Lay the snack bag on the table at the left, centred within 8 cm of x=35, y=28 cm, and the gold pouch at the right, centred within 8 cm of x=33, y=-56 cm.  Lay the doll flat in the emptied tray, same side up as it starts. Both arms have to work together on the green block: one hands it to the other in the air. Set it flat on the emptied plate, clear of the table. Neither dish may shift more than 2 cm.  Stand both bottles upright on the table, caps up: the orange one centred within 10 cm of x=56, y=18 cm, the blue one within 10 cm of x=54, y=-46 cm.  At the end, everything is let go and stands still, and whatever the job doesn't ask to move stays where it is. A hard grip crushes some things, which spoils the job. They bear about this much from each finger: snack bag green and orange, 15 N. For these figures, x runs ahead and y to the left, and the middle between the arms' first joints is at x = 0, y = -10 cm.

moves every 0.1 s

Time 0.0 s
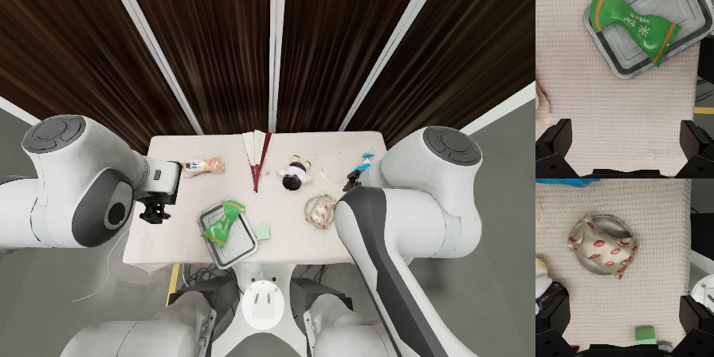C567 R555640285498600501496501400085e554556166 L430639290499600502499502400085e429556169

L507512499500492500492
L514524499500484500492
L521536498500477499493
L526545497499474499500
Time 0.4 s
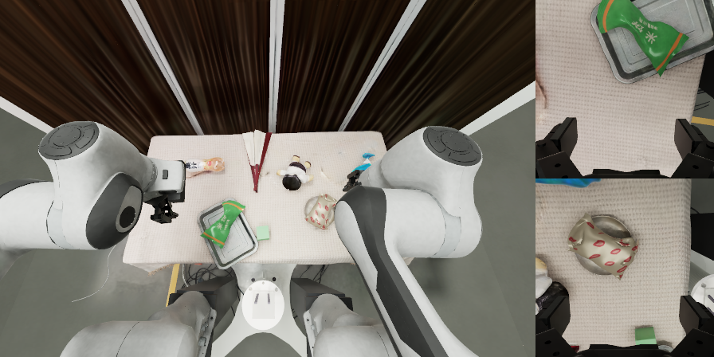C567 R555640285498600501496501400085e554556166 L433643290498600503514503401077e430556170

L527549496498472499500
L525550497498472499500
L524549498498472499500
L523548498498471499500
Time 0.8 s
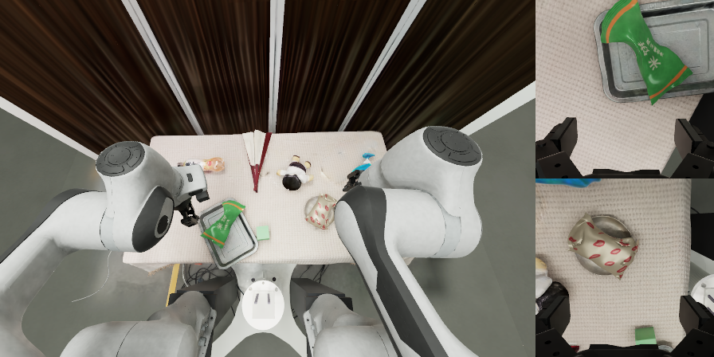C567 R555640285498600501496501400085e554556166 L440654289498600503537503407077e432554173

L523547497498471498500
L523547497498471498500
L522547497498471498500
L522548497498471499500
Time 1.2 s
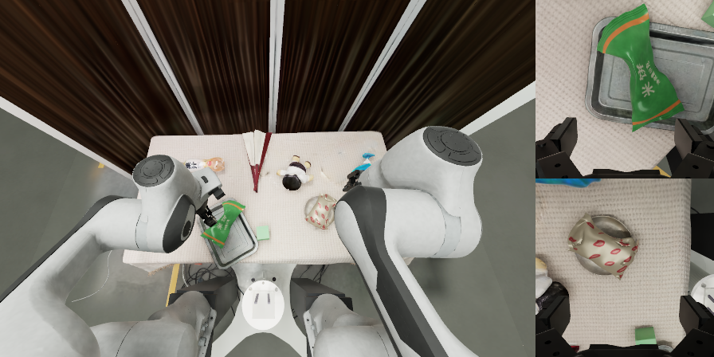C567 R555640285498600501496501400085e554556166 L448667289499600502565502424077e436552181

L516536497498480499500
L515534497498481499500
L514531498499482499500
L513530498499482499500
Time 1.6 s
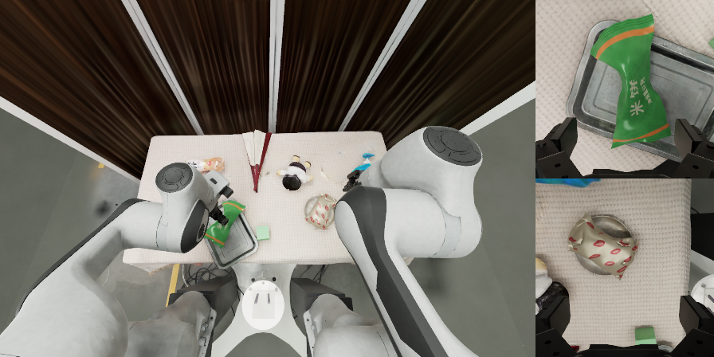C567 R555640285498600501496501400085e554556166 L453675289499600501578502437077e438550189

L510524497499487499500
L509522497498488499500
L507520497499489499500
L507519497499489499500
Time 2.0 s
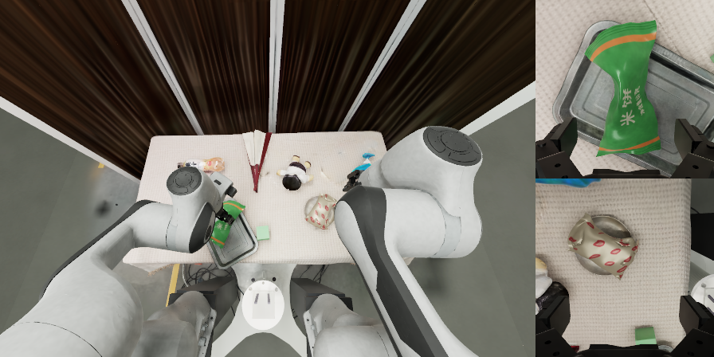C567 R555640285498600501496501400085e554556166 L455680289499600501584502446077e439549193

L507518497499491499500
L507518496499491499500
L506517496499492499500
L506517496499492499500
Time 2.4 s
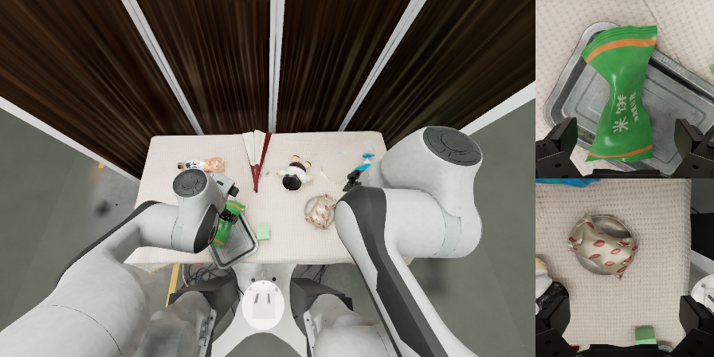C567 R555640285498600501496501400085e554556166 L457682289499600501587502451077e439549196

L505516496499492499500
L504514496499494499500
L502512496499496499500
L501510496499497499500
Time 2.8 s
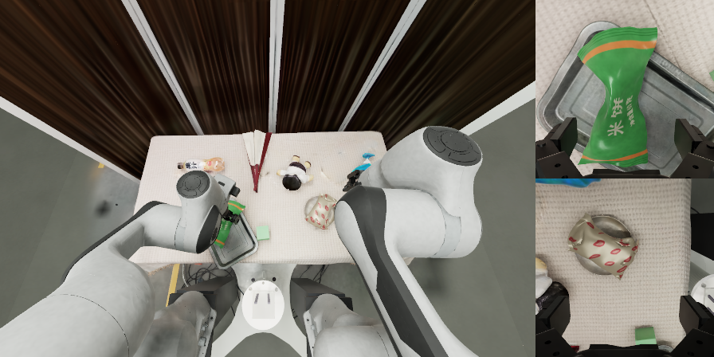C567 R555640285498600501496501400085e554556166 L458684289499600501589502455077e439549199

L501508496499497499500
L501508496499497499500
L501507496
L501507497
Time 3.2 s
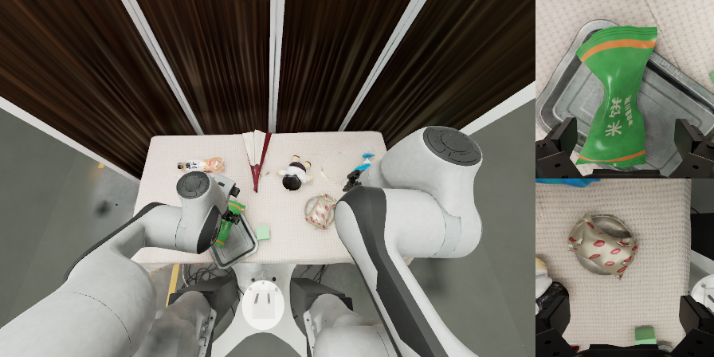C567 R555640285498600501496501400085e554556166 L458685288499600501590501457077e440549199

L500505498
L500503499
hold
hold
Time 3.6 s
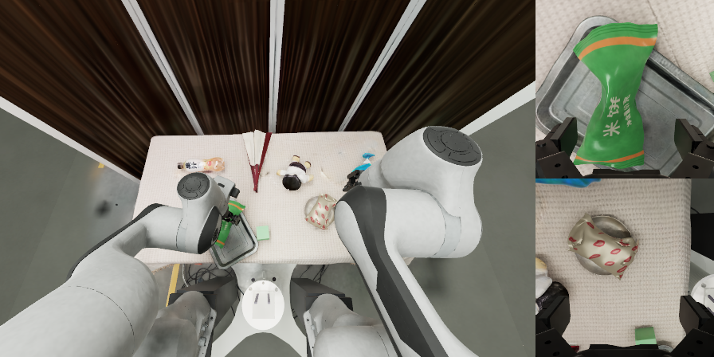C567 R555640285498600501496501400085e554556166 L458687288500600500591500458077e440548201

hold
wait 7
L499513502
L497528504
L496538504
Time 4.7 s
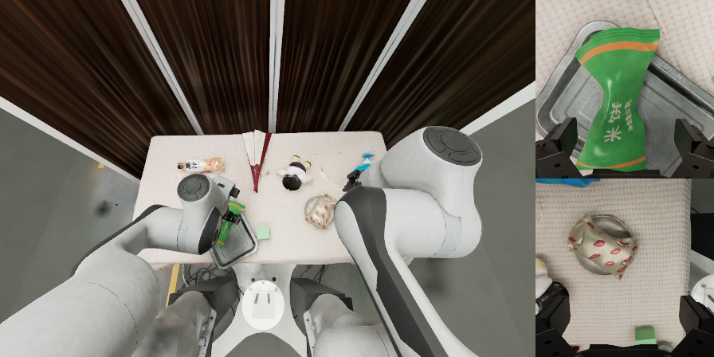C567 R555640285498600501496501400085e554556166 L458688289500600502591501458077e440548202

L496547501
L497548501497501500500
L499544501497501500500
L501534501
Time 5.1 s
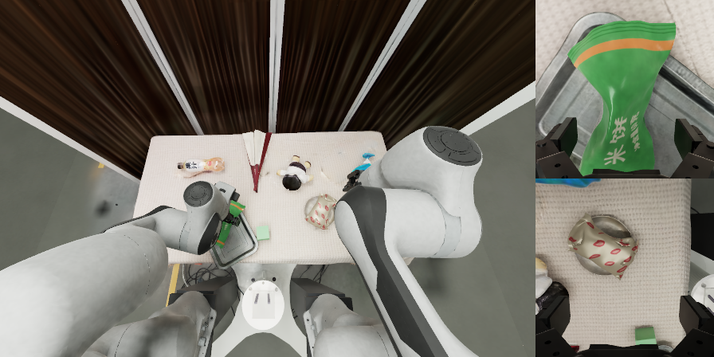C567 R555640285498600501496501400085e554556166 L457699289500600502591501459077e438549217

L502527501
L502521503
L501518505
L500516505
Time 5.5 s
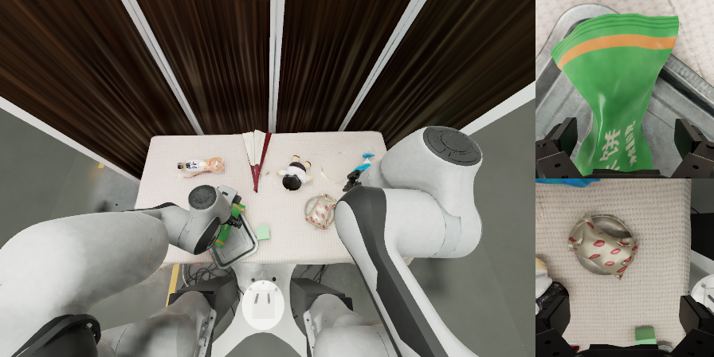C567 R555640285498600501496501400085e554556166 L458706288500600501591500459077e435551227

L499514505
L499514504
L500513504
L500513504
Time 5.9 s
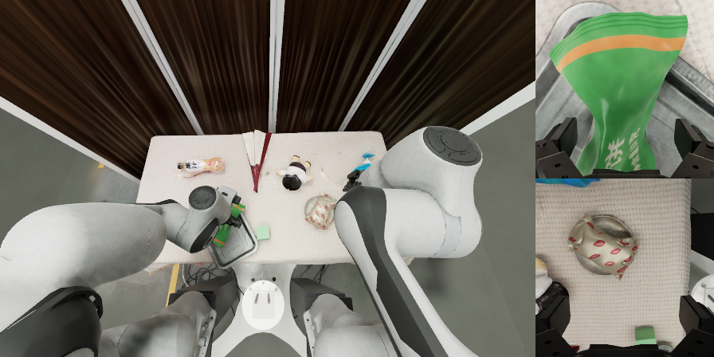C567 R555640285498600501496501400085e554556166 L457709288500600501591500459077e433552232

L501513503
L501511503
L501509503
L501507503
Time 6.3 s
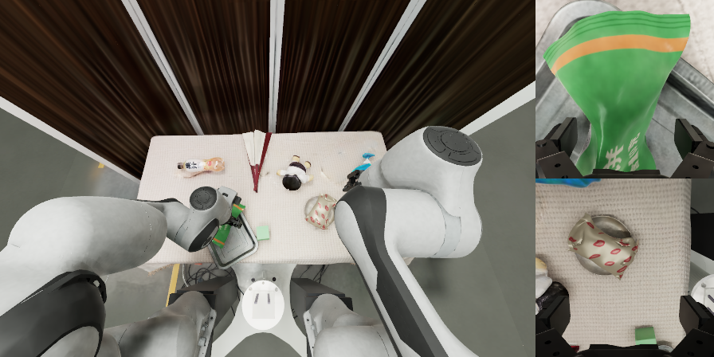C567 R555640285498600501496501400085e554556166 L457711288501600500591500459077e433553235

L500505503
L500505503
L500505503
L500504503
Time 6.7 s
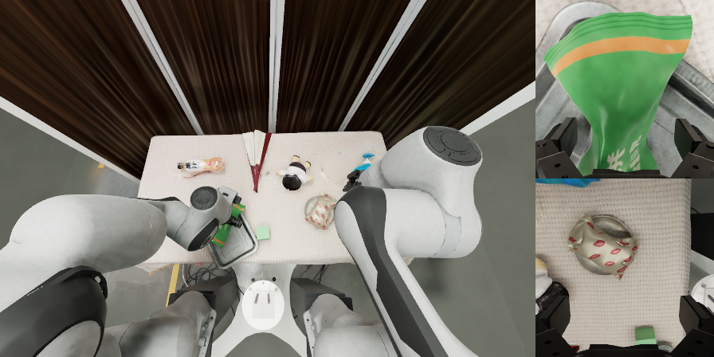C567 R555640285498600501496501400085e554556166 L457711289500600501591500459077e432554236

L501504502
L501502501
hold
hold
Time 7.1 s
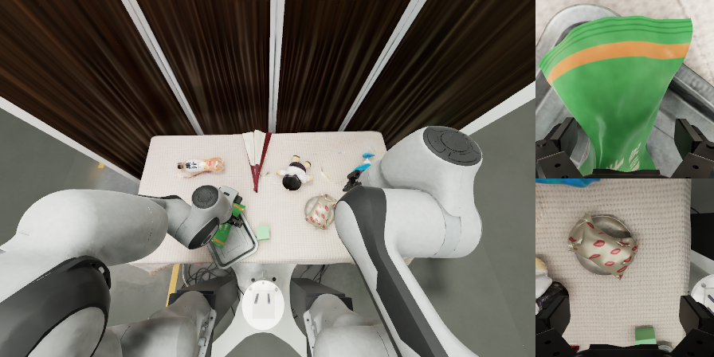C567 R555640285498600501496501400085e554556166 L458712289500600500591500458077e432554238

hold
L499498499
L499498499
L499498499
L499498499
L499498499
L499498499
L498499499
L499500499
L498499499500500500473
L498499499500500500473
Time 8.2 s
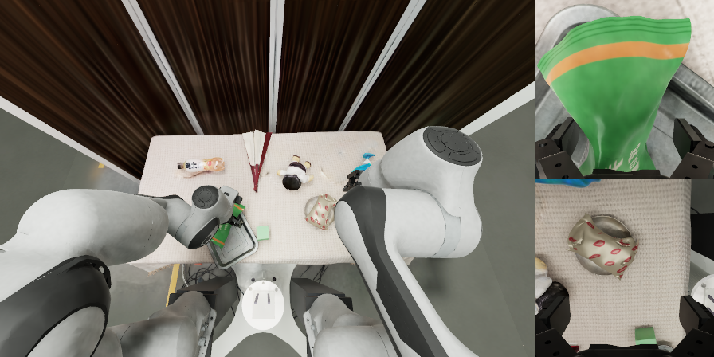C567 R555640285498600501496501400085e554556166 L458712289500600500591500457069e432554238

L498500499500500500475
L498499499500500500489
L498499498
L498499498
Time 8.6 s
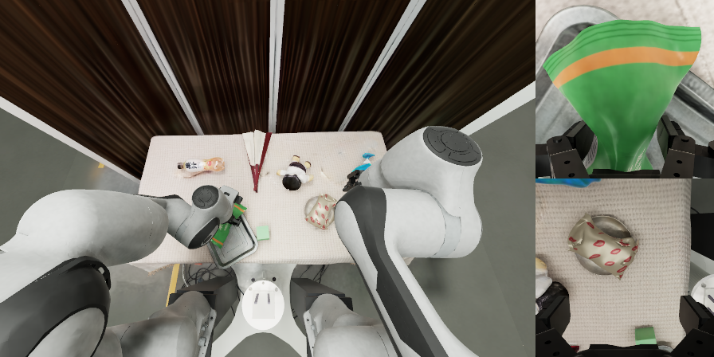C567 R555640285498600501496501400085e554556166 L458712289500600500590500457051e432554238

L498499498
L498499498
L498499498
L498499499
L498499499
L498491499
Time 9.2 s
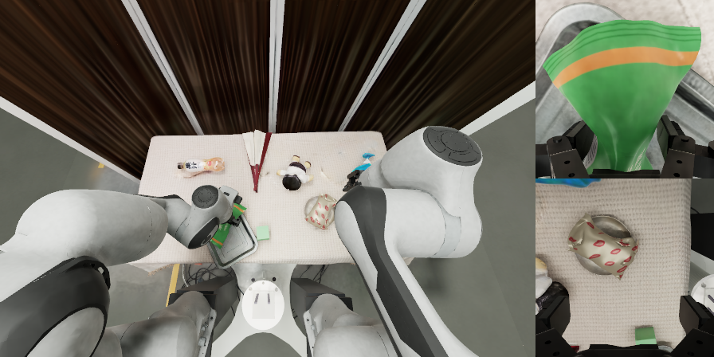C567 R555640285498600501496501400085e554556166 L457712289500600500591500458051e432554238

L499482499
L500473500
L498467500
L497474500503501502500
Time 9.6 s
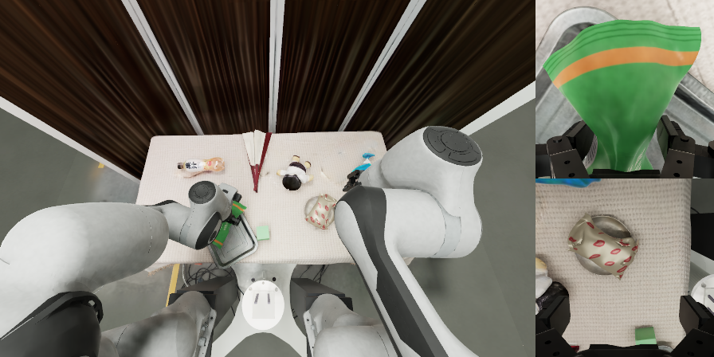C567 R555640285498600501496501400085e554556166 L458707289502600498591497458051e434552231

L496482500503501502500
L497491500
L499497500
hold
